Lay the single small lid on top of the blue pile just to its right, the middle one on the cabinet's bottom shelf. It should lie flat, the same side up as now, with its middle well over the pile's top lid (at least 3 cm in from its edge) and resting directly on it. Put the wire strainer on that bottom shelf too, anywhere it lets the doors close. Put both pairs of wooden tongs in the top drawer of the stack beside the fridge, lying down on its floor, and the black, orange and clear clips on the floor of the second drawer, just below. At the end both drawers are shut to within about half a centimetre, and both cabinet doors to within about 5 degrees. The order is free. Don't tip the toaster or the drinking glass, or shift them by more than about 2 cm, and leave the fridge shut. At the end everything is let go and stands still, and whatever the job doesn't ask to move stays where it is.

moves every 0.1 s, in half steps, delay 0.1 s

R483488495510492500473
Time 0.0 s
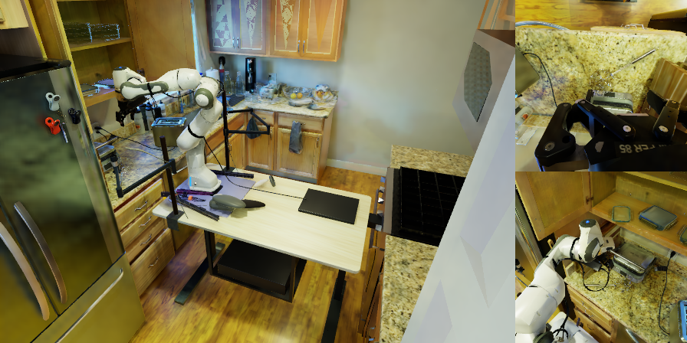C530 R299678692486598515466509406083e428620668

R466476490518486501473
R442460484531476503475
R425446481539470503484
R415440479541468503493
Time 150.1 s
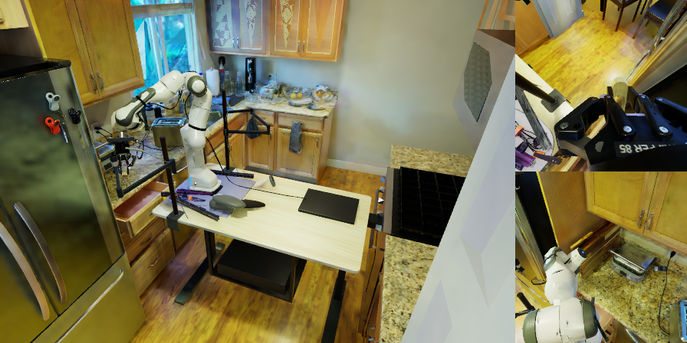C530 R319716606518574435405496469024e406613690

R536580508511484504490
R536584508511482504490
R536586510511480504490
R538596509513478506490
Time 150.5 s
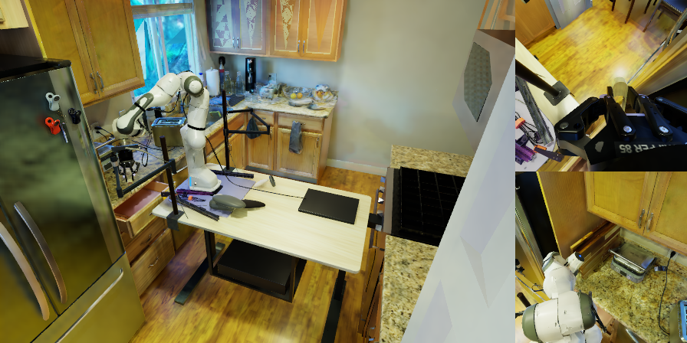C530 R324727606523577441407498462024e401612686

R534582510511482504490
R531586513513482504490
R525590516513480506490
R526598520513478506490
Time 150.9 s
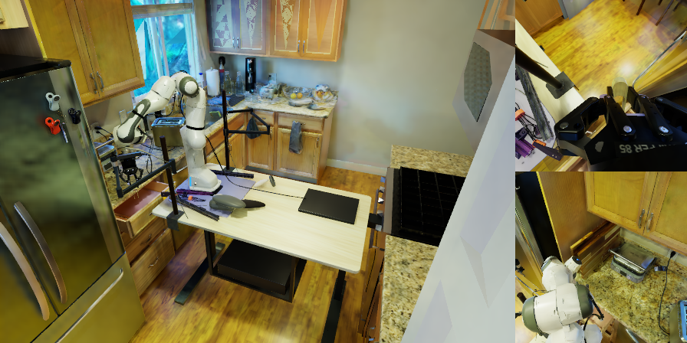C530 R328739607527580447410501456024e394612682

R523584516511480506490
R516588521511478506490
R507590525514478508490
R499596529514476510490
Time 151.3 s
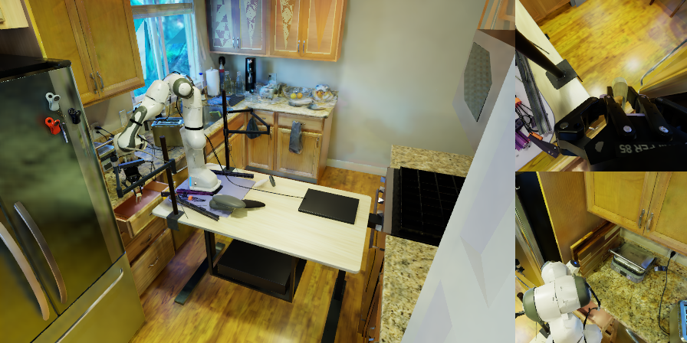C530 R330750609530583453413503450024e387613678

R496578523512478508490
R485576527512478508490
R471574532512478510490
R460578540512476512490
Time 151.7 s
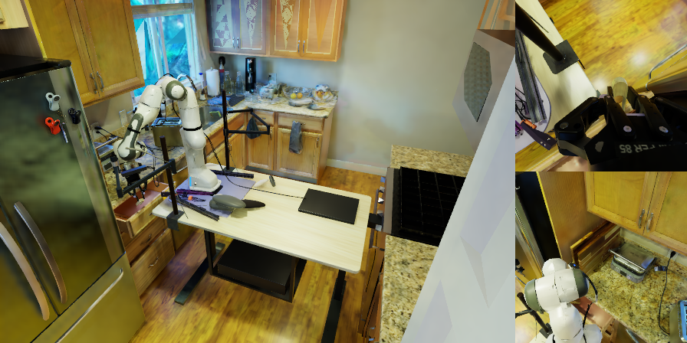C530 R329763613531587463418505443024e377616672

R466564535510480510490
R459562542508480511490
R450560548508478513490
R441562555511476514490
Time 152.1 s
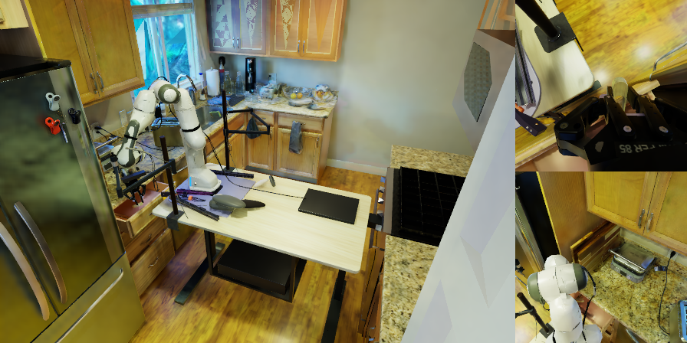C530 R324772617530591470422505437024e369620667

R452552547508480513490
R456556549511478516490
R459562552512474520490
R458568558514470522490
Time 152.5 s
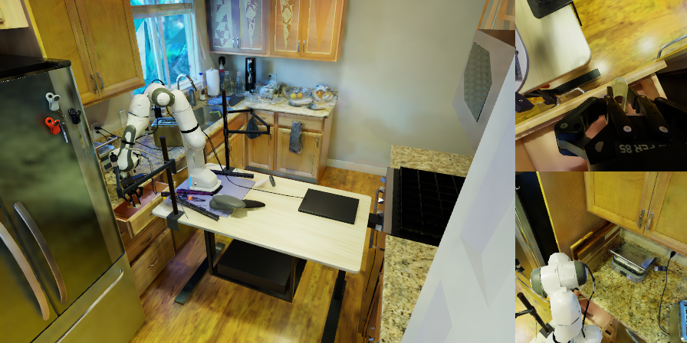C530 R317779623527593476426504432024e362623665

R463574564517466525490
R467578565517464529490
R479562551515468526490
R491560552517466527490
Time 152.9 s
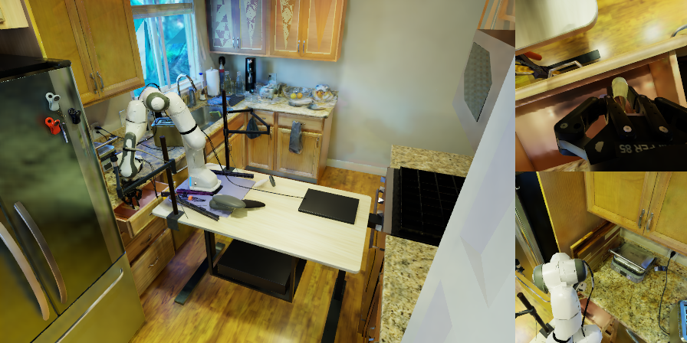C530 R310791632516598487436501423024e355629661

R500560557518462531490
R505560562521460535490
R509558561521460535490
R510546553517466527490
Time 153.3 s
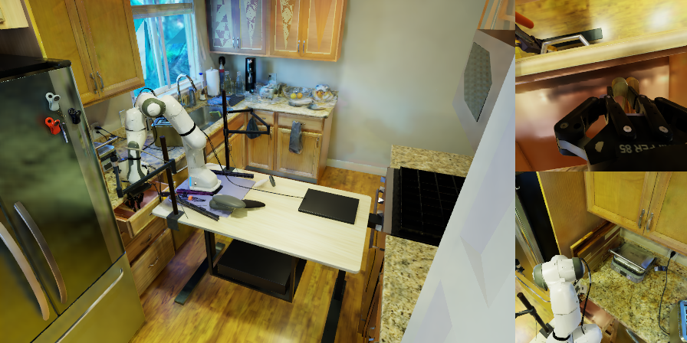C530 R308799638505600496445499416024e350634656

R508540543514472522490
R502530536511476518490
R499524531511480514490
R500516524508482513490
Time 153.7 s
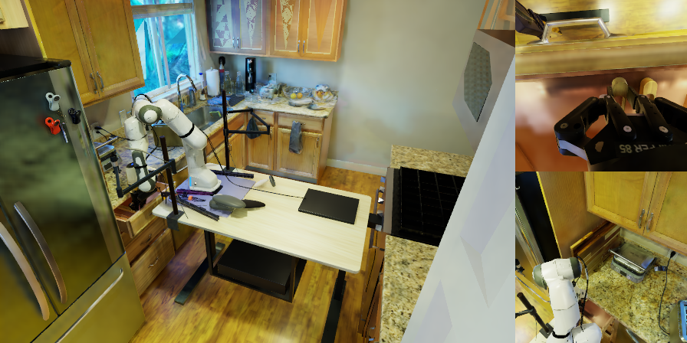C530 R309808643492600503456499410024e345642650

R499512518508484509490
R497510515505486507490
R496510513505488507490
R494512513505488505490
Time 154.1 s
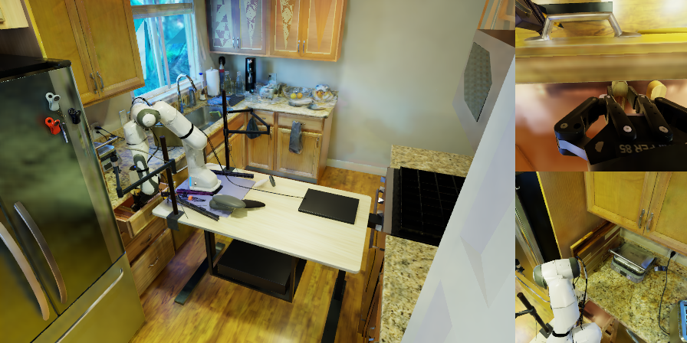C530 R309811645489599505458500409024e343646648

R494514511505490505490
R496510511505490503490
R498506511503490504490
R498506511503490504490
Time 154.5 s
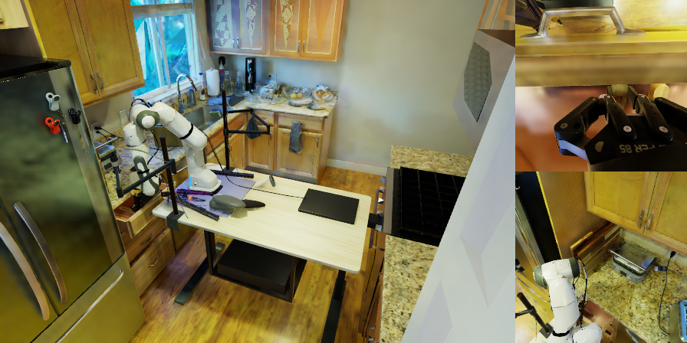C530 R309812645487599505459499409024e342648647

R498506511503490504515
R500506510504490501515
R502506510504490501515
R502504510504490501510
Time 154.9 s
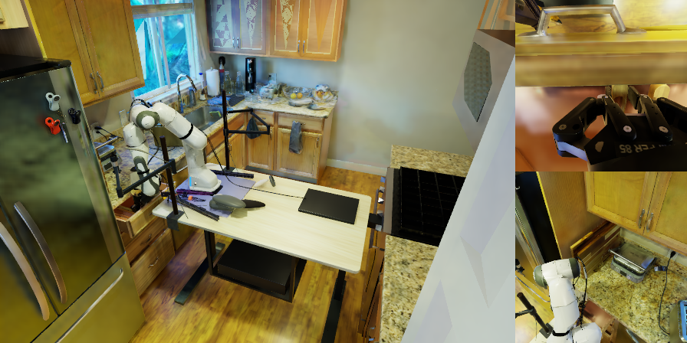C530 R309813646487599505459500409033e342648647

R497498509502492502500
R497494505
R496492503
R498492500
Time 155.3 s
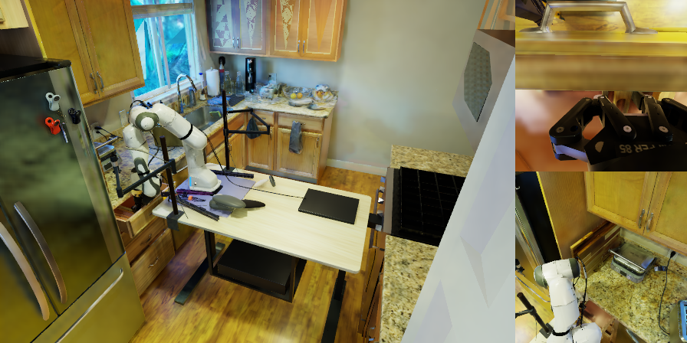C530 R309814647486599506463500407039e341650646

R500492500
R502492498
R502492498
R502492500
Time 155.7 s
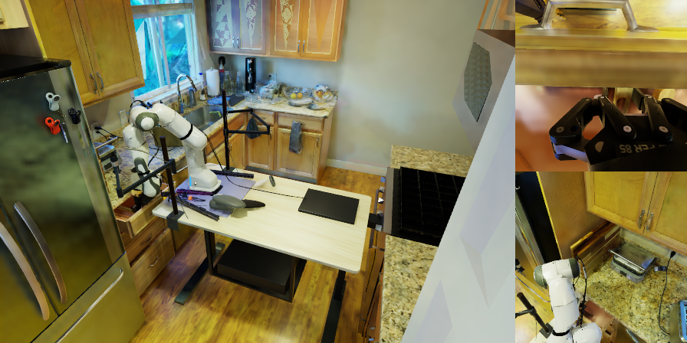C530 R308814647486599506463501407039e341650646

R502494500
R502494502
R505496503
R507498503
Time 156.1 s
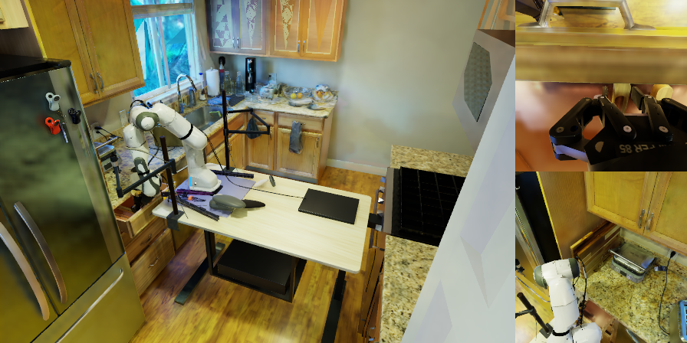C530 R308813646485599506463500407039e341649646

R507500503
R504500501
hold
hold
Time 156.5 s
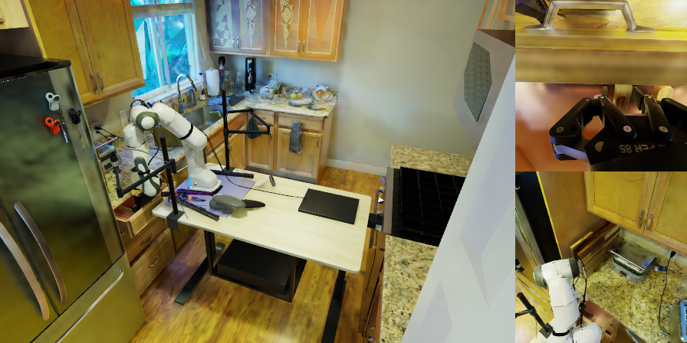C530 R309813647486599506463500407039e341648648

hold
R500470498488498502500
R499438496477492506500
R497400496463488509500
R496372503455486512500
R500358502455486510500
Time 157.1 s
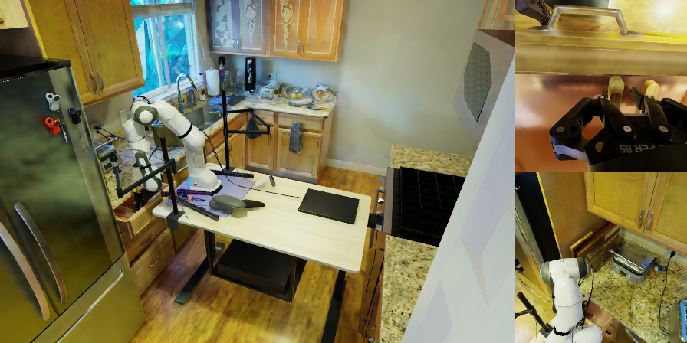C530 R309807645484599495468490406039e340643659

R508352499459486509500
R538368473477486496490
R564386452494486481490
R578418437513488471492
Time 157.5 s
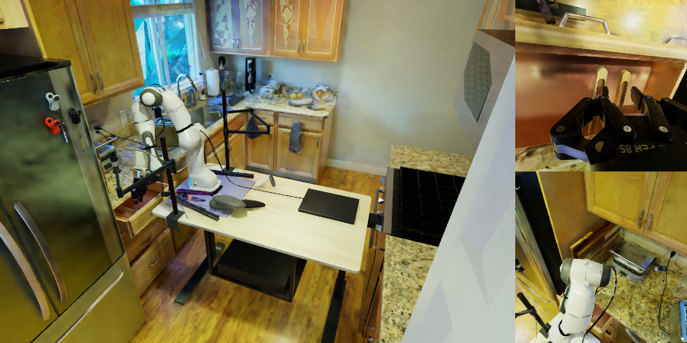C530 R311789643485595474475471408033e347631685

R578438435525490467500
R553460456524494477500
R547470455526496477500
R544476449528498475500
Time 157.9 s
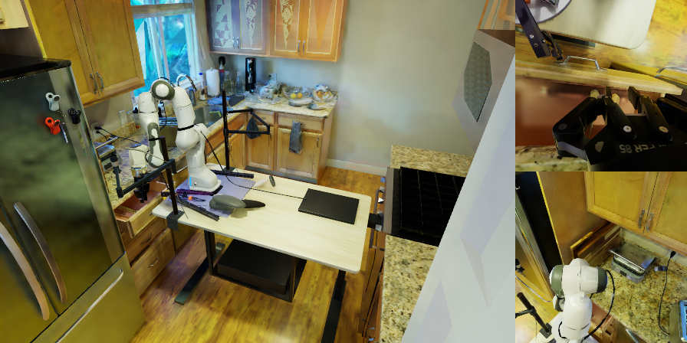C530 R324781635503599483479484403029e361621685

R528480450520500478500
R518496442526500485500e482510469
R512516441533500490500
R501546447542498498500
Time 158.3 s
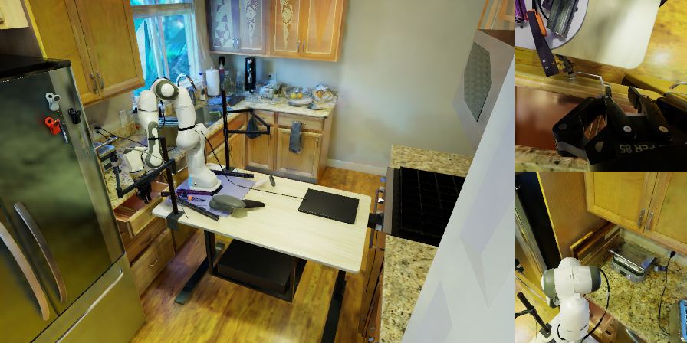C530 R331779632514599499481502402029e364620679

R493570448545500504500
R484584454542500509500
R480592459540500509500
R471576465529496517500
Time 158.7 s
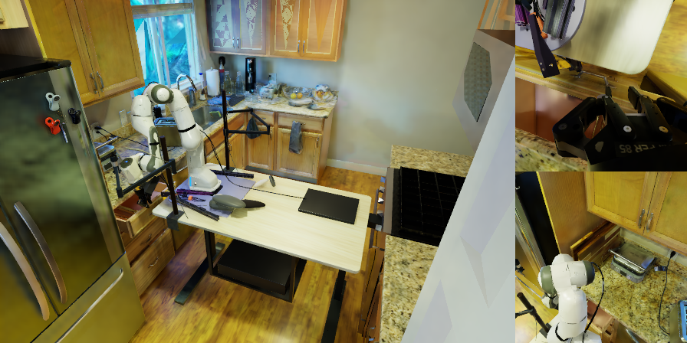C530 R332785629510597524484525405029e357625671

R462560468523494524500
R457542473516490530500
R455530478512488532500
R453522478510488533500
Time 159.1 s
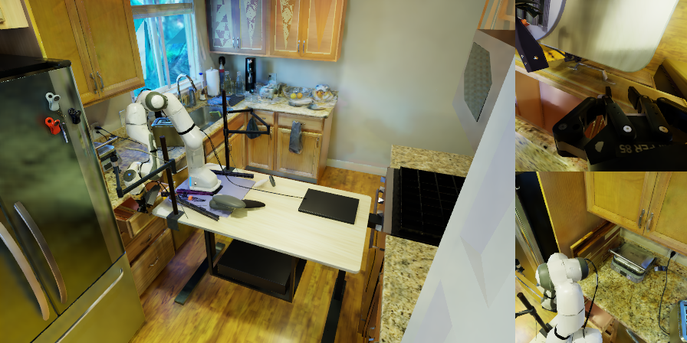C530 R329792628497593537484536408029e351631662

R447518479508490533500
R441520478508492531500
R437522477508492531500
R420528476509494537500
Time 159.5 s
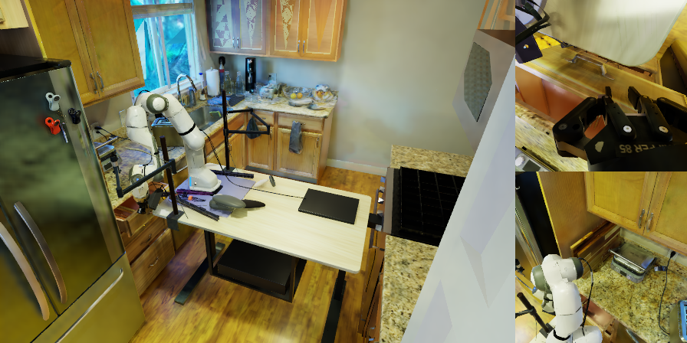C530 R324793629480589542483539410029e352632656

R406534476508496543500
R394540478510500543500
R389544481509502541500
R389546483512504534500
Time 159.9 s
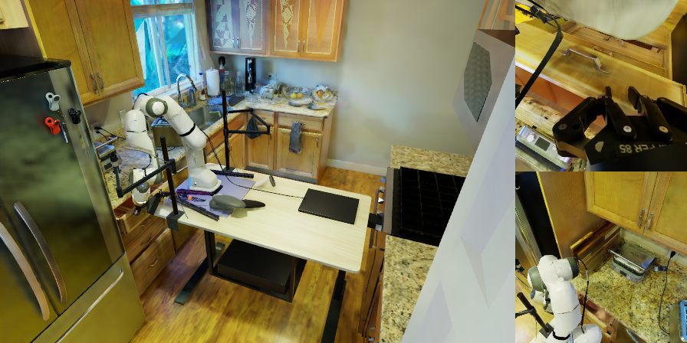C530 R313794630462580547477541412029e351636650

R392550487512504532500
R397550490513504528500
R401552493512504524500
R431548488509502517500
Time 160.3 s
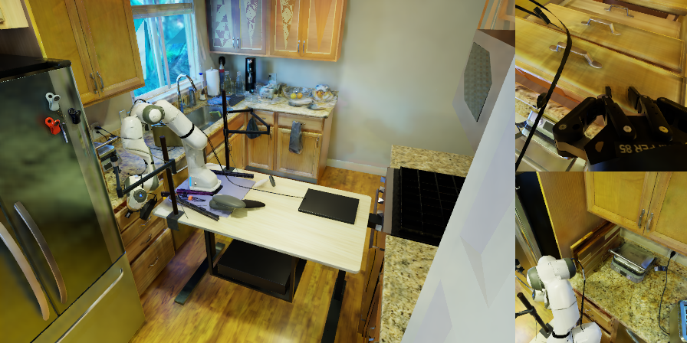C530 R299796631451569554467542416029e348643644

R437548489508502513500
R443546490508502513500
R448544491508502513500
R460542491506500509500
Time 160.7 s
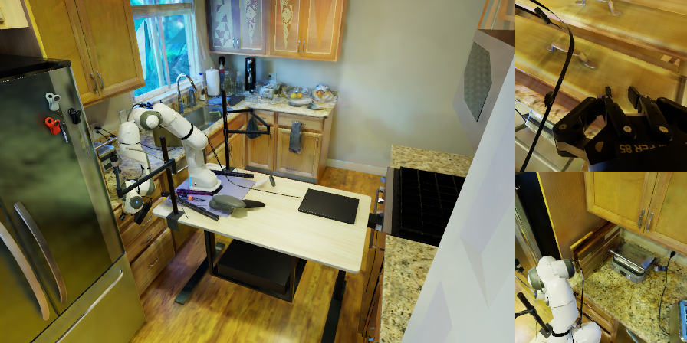C530 R290798632447561558462544419029e345649641

R464542490503500508500
R468540492503500506500
R468538492503502506500
R462536495503502508500
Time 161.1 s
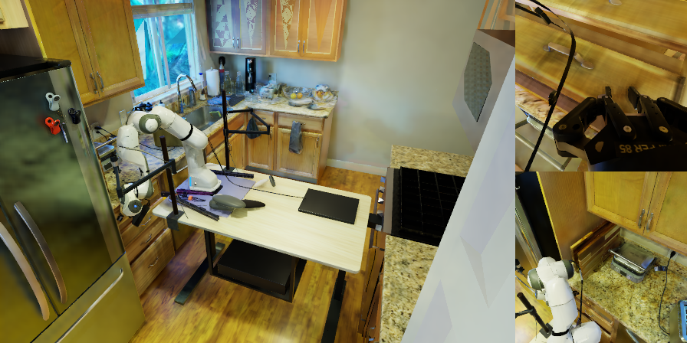C530 R287799632445558560461545420029e344653639

R459536497503502508500
R453536500505502507500
R448534503505502507500
R446532506503502508500
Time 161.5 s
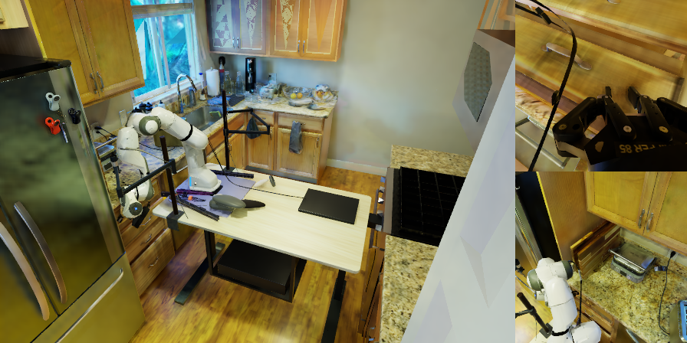C530 R286800631444556561460546421029e344655637

R448532505503502506500
R448530507
R449528509
R449528509
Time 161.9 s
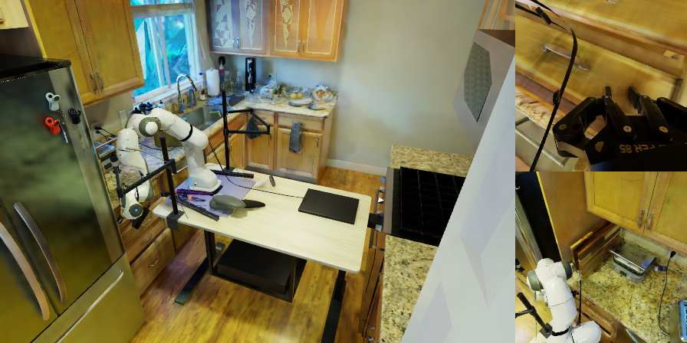C530 R286801631443555561459546421029e344656636

R449526509
R449526509
R449526509
R449526509
R478528500506504499500
R507528493511504492500
R507528493511504492500
R536536485515504483500
R559542479518504476500
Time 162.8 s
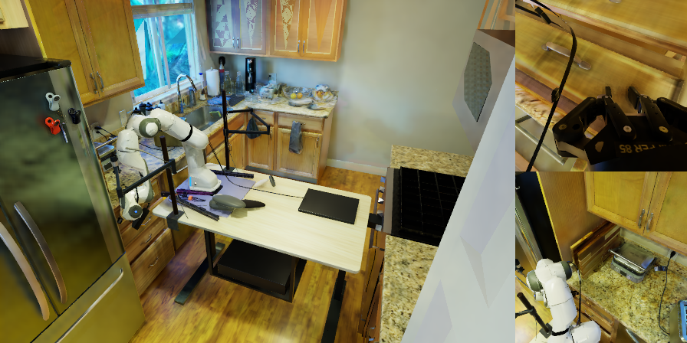C530 R286801631444553564459549423029e344657635

R573546475517504472500
R573560475517502469500
R561568479517502469500
R550572485515504469500
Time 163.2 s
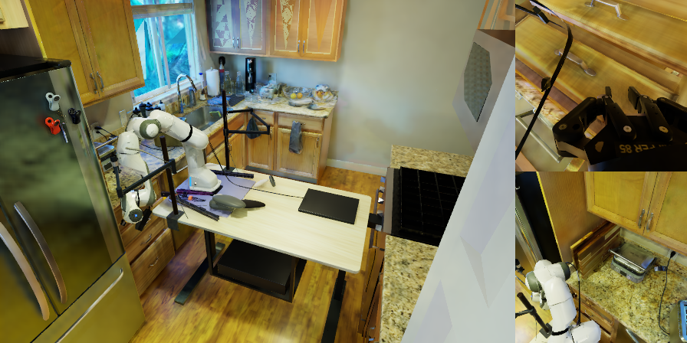C530 R293803629449553568463558428029e344660633

R539570489513504473500
R535566490510504476500
R532560488508504478500
R532556488508504478500
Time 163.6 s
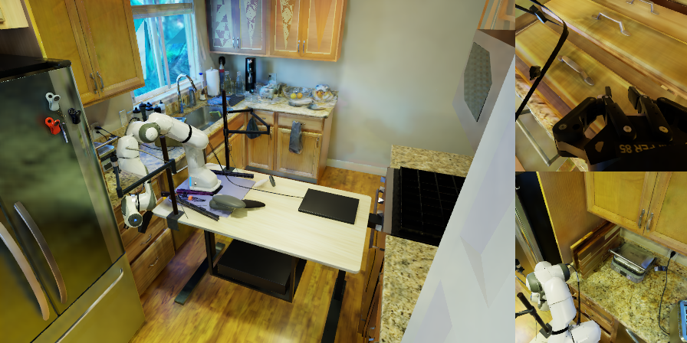C530 R297807629454552572468566432029e343664632

R532554488508504478500
R532554488506504479500
R532554488507504481500
R528548489505504483500
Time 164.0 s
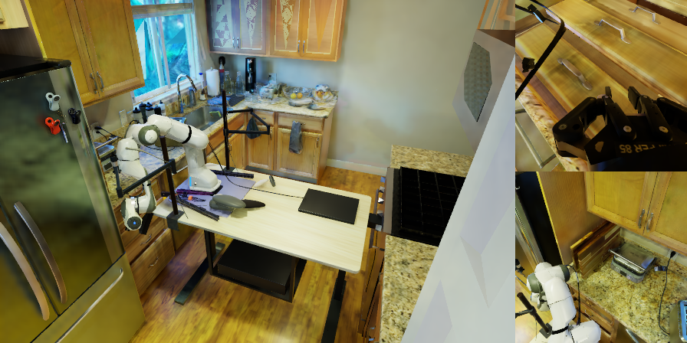C530 R298810629457552574472570434029e342667631

R526542489501504486500
R525538489500504488500
R523534490500504490500
R523534490500504490500
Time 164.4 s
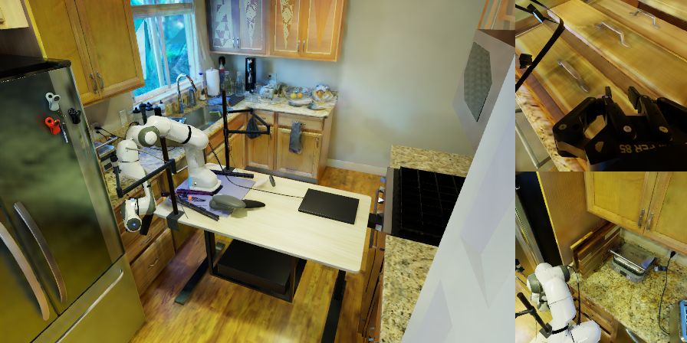C530 R299812629458552575473571435029e342669630

R523534490500504490500
R521532492500504490500
R513524496501504494500
R506514499
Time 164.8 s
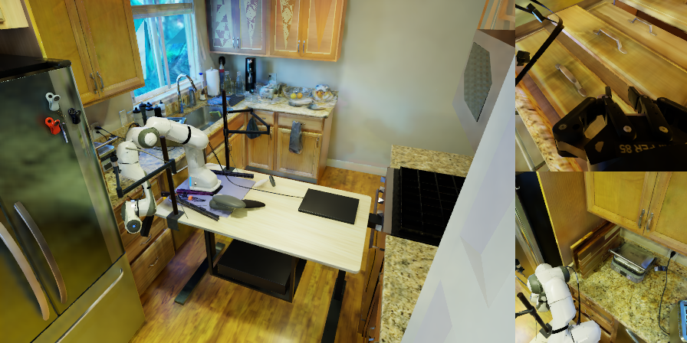C530 R301815628461553575475573436029e341671630

hold
R498498500
R498494500
R500492500
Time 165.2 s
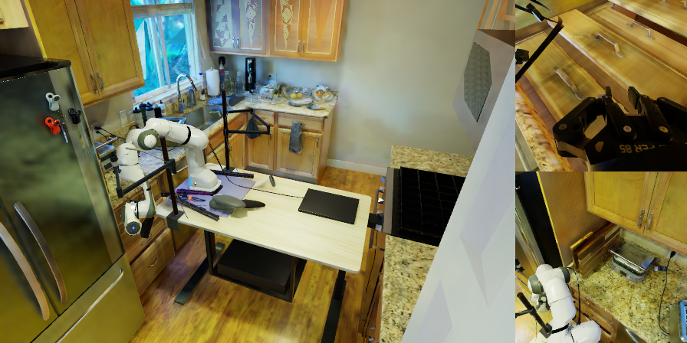C530 R302817628463553576475573436029e341674630

R500494502
R500494502
R500494502
R500494502
R500494502
R500494502
R500494502
R500496502
R502496502
R502496502
hold
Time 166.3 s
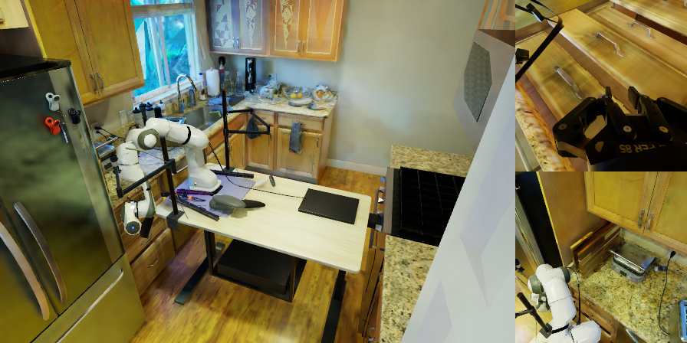C530 R301816628463553576475573436029e341673630

hold
R501506504502498498500e498504500
R502518512508496490500e490524502
R503536528521492480500e480552504
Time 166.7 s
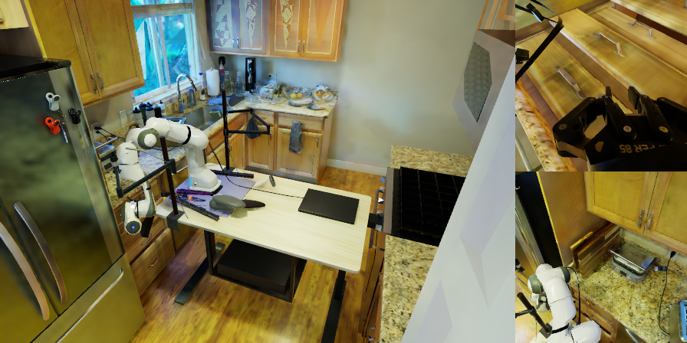C530 R302816628463553576476574437029e341673630

R508558545533490468500e471586507
R513584561543490456500e462624513
R519604570549490446500e458654518
R525614583554492439500e460676526
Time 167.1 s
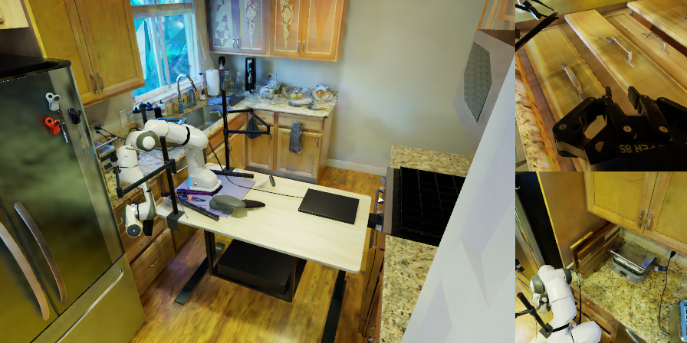C530 R304817633466548581488583446029e339677630

R500500500500500500500
R500500500500500500500
R497500492493502507500
R493498497497500507500
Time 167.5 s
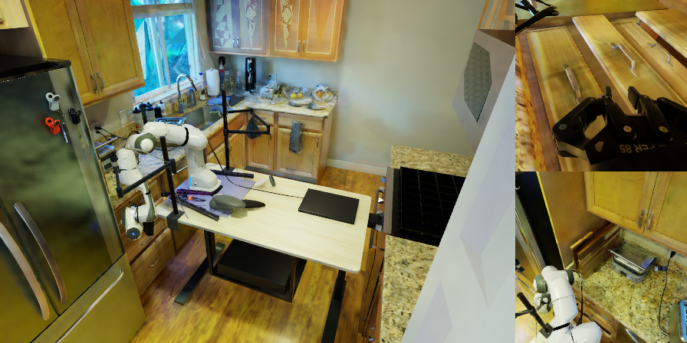C530 R305819636470545584496588452029e336682632

R492502499497498507500
R494504501499498506500e512496488
R494504501499498506500e512496486
R494504499497498507500
